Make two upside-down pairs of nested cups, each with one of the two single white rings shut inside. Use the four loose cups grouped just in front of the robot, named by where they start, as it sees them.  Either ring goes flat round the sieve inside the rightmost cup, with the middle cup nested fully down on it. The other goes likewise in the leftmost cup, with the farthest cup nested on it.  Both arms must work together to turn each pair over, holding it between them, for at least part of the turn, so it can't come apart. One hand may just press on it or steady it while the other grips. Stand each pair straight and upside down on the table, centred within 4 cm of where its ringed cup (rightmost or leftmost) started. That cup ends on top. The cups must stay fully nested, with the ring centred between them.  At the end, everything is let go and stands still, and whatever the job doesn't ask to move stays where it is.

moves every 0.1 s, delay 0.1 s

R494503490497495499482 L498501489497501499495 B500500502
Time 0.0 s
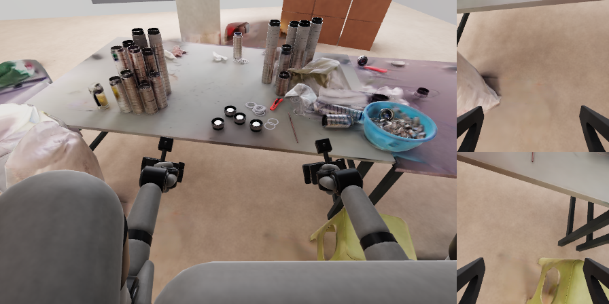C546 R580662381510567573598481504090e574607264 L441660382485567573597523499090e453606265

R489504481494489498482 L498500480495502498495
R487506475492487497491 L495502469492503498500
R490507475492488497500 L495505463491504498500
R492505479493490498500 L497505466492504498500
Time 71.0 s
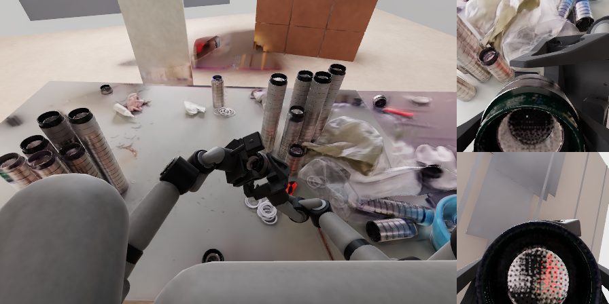C546 R514619353443428541422563502087e569607272 L520627354579555527517523404067e438603261

R506511493502500495500 L493492500497498505490
R514520488504501490500 L486485501493496511490
R521527485505502486500 L486483501494496513490
R526528485506503485500 L489488499495496512490
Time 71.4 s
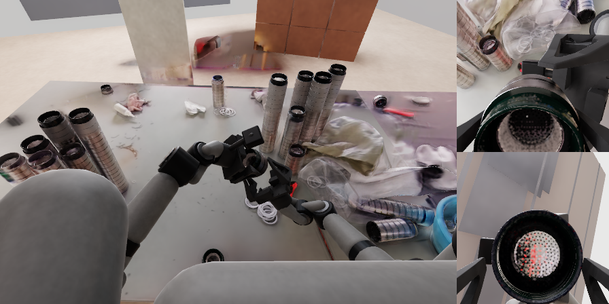C546 R516623350438432539427568504087e572606271 L516624354573563527519519404067e436600264

R522523487505502488500 L492495496495497510490
R525516488506502487500 L498509491495498508490e492488510
R528511488507502484500 L502518488497498506490e495492504
R529507489507503483500 L505529484496497506490
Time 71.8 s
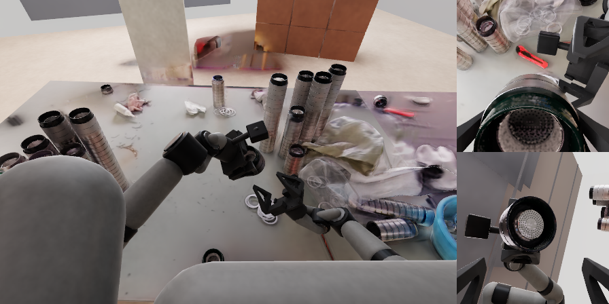C546 R524631345428441535440579510087e579606266 L515623352563573525521515403067e434596269

R526506489505502484500 L505533483495497507490
R522503489505502487500 L507535482495497507490
R524501491505502487500 L507533483496497506490
R525500492505502487500 L509531483496497506490
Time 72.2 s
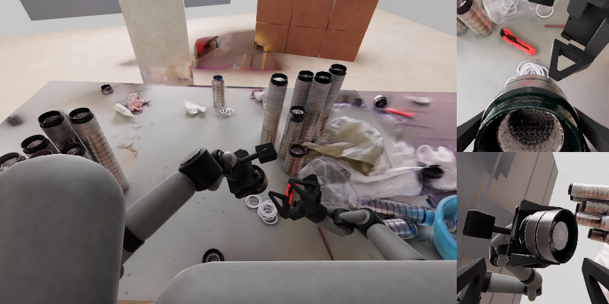C546 R533632340417454532457589517087e588604258 L518635345555580522523511403067e434596269

R524500492505502487500 L509533482496497506490
R524500491505503487500 L509533482496497506490
R524500491505502487500 L510532482496498506490e511505501
R523501491505502487500 L510531482496498506490e512505502
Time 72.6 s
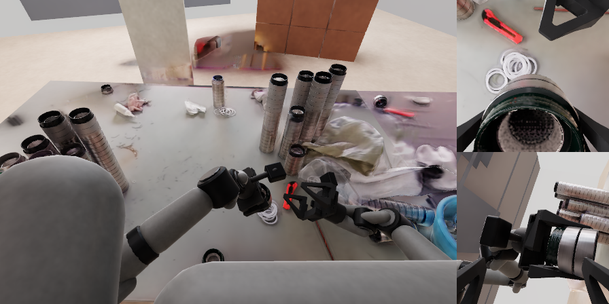C546 R541632337411466531473593524087e596600251 L521648337547586520525508404067e439599268

R523500491505502486500 L509531482496497506490
R523499491505502487500 L510529483496497506490
R523500490505502487500 L510531482496498506490
R522501490505501487500 L511533480496498506490
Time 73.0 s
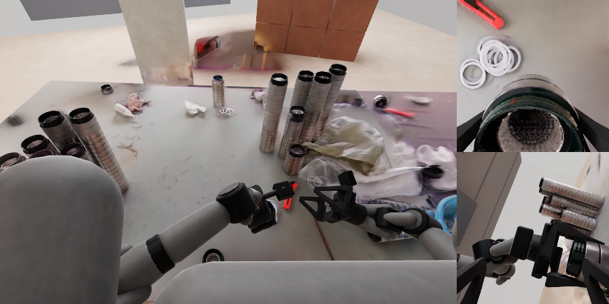C546 R550631333407480531490595531087e602596244 L524659331539591516528505404067e444601268

R522500490505501487500 L510532481496497506490
R522500491505502487500e507492483 L511531481496497506490
R520500492505502488500e505494483 L511532482496498505490
R517502491504501489500 L510533484496498505490
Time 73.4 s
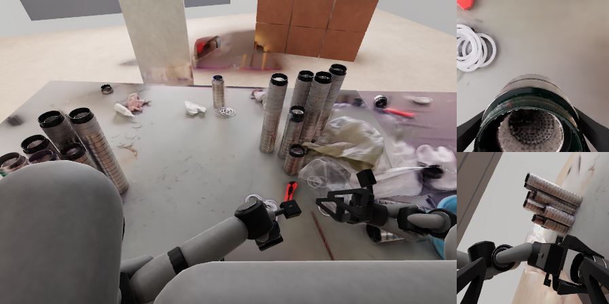C546 R558630330406493532506592538087e606592238 L528672324530594513531503405067e452605267

R517502491503500489500 L510533484497498505490
R511502495502500492500 L508534489
R504502499502500496500 L506537493
L502528497
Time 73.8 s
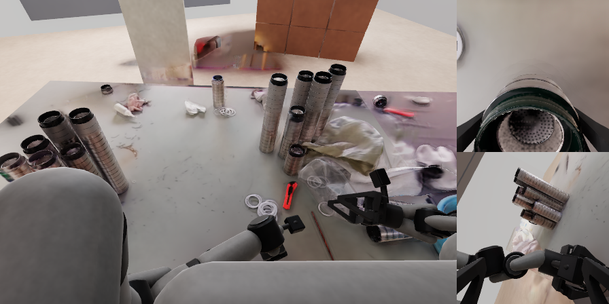C546 R563630327406502533516590540087e607590234 L530686319525596510532501405067e459608265

L501519499
L504514500
L504514501
L501516498
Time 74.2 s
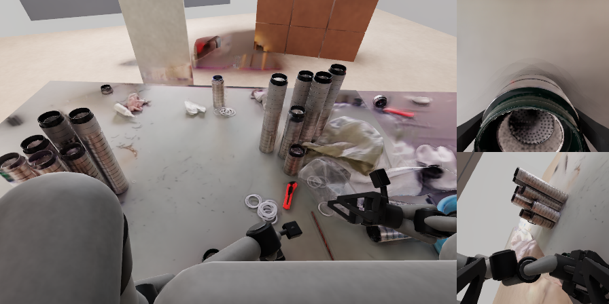C546 R564630327406502533517590541087e607590234 L530693319525596510533502405067e462610263

L502510497500500499518
L501505498500500499518
L499504496499500500515
L500503496
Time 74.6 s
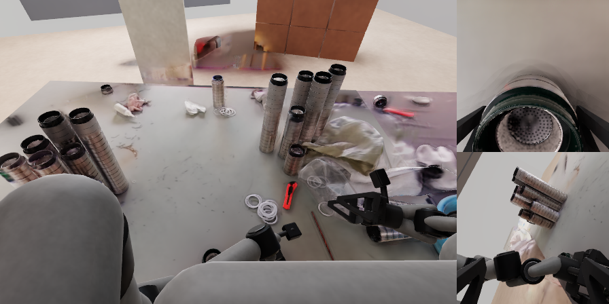C546 R564630328406503533517590541087e607590234 L531695319526596511533502406082e463610263

L500503497
L499504497
L499503497
L501490498
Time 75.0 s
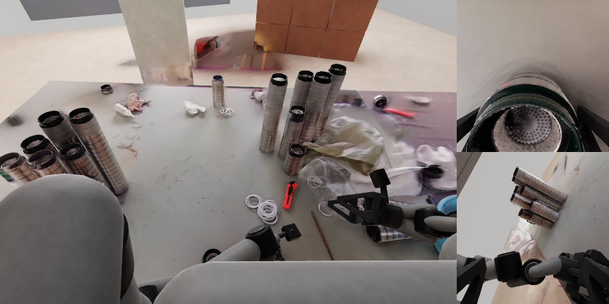C546 R564630328406503533517589541087e607590234 L530696318525596510533501406083e463610263

L501478498
L502466499
L498465501
L497477502
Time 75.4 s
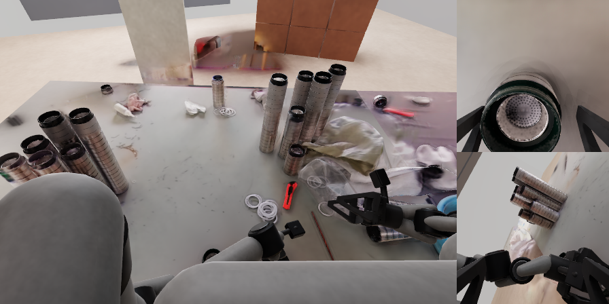C546 R564630328406503533517589541087e607590234 L532688318526596510533501406083e461609263

L496481500
L494482496
L494481496
L494484499e489493507
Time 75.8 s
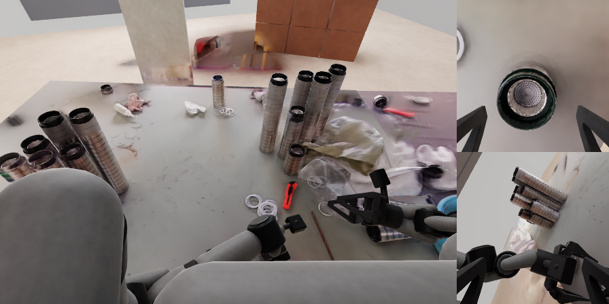C546 R564630328406503533517589541087e607590234 L530680318526596511533502406083e457608264

L493489497e489494506
L491492499
L491494499
L493494498
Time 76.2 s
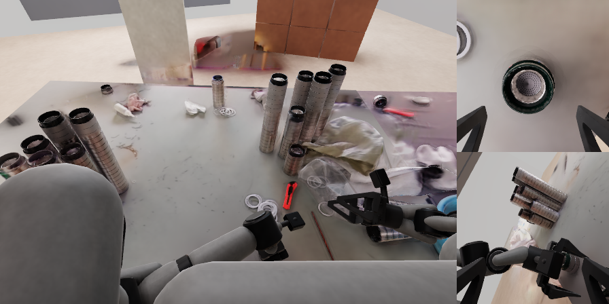C546 R564630328406503533517589541087e607590234 L528676317526596510533501406083e453606265

L494494497
L494494497
L494495497
L497497498
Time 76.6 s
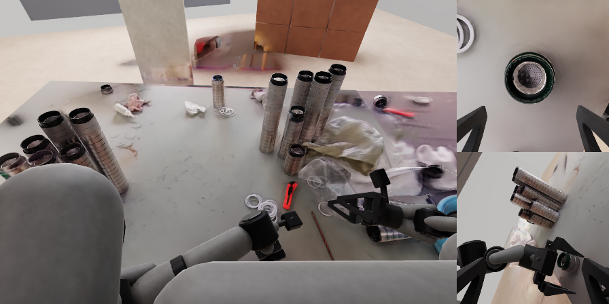C546 R564630328406503533517589541087e607590234 L526674317526596511533502406083e451605265

L499498499
hold
hold
hold
hold
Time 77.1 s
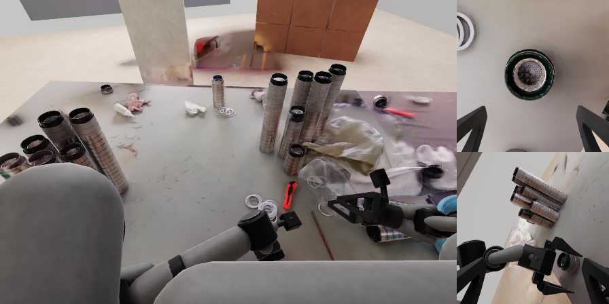C546 R564630328406503533517589541087e607590234 L525674316526596510533502406083e450605265

hold
hold
hold
hold
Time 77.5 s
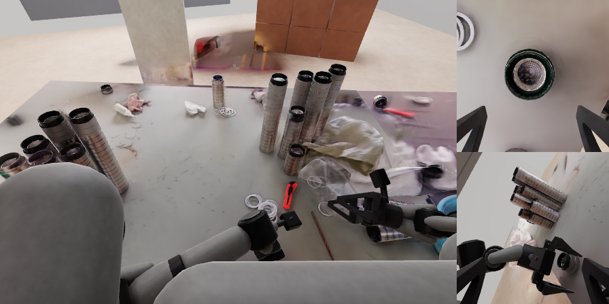C546 R564630328406503533517589541087e607590234 L525673316526596510533501406083e450605265

hold
hold
hold
hold
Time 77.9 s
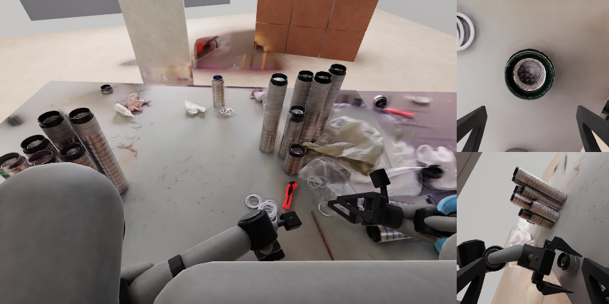C546 R564630328406503533517589541087e607590234 L525673316526596510533501406083e450605265

hold
hold
hold
hold
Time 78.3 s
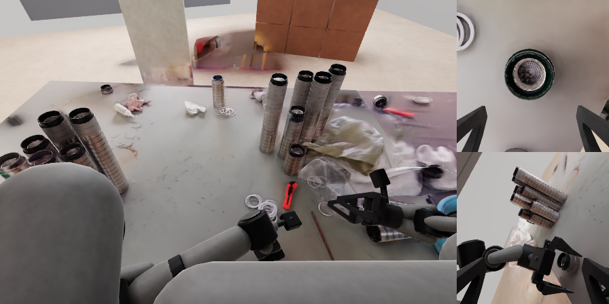C546 R564630328406503533517589541087e607590234 L525673316526596510533501406083e450605265

done
